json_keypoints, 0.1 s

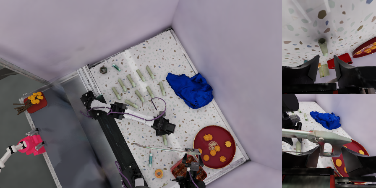R 403 -329 194, 66 74 -11, 75 -63 22, 70. L 327 -153 59, 12 -26 -96, 89 -39 22, 47. Camera 219 -13 1434, 9 13 -99, 84 -54 0
{"right": {"points": [323.8, -418.2, 207.9, 369.2, -300.6, 184.5, 436.6, -357.3, 204.2]}, "left": {"points": [312.5, -121.9, 174.3, 356.7, -166.1, 66.5, 296.7, -139.5, 52.0]}}

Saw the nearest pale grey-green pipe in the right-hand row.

{"right": {"points": [324.9, -418.6, 208.3, 385.7, -314.0, 189.0, 423.0, -345.6, 200.0]}, "left": {"points": [313.6, -126.7, 139.1, 355.4, -165.0, 28.1, 294.0, -138.5, 16.5]}}
